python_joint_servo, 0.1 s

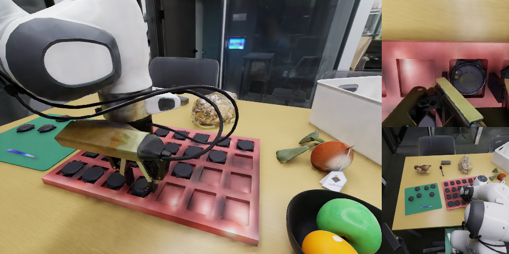R joints -13 -8 -3 -157 -2 150 -23, 377 -104 28, -1 0 -100, -16 99 1, 53. Camera 156 -345 330, 78 41 -47, 46 -89 -2
arm.servo_j([-0.219, -0.146, -0.059, -2.746, -0.042, 2.611, -0.409])
arm.gripper.move(0.053)

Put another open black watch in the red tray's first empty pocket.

arm.servo_j([-0.220, -0.188, -0.058, -2.738, -0.044, 2.560, -0.409])
arm.gripper.move(0.061)
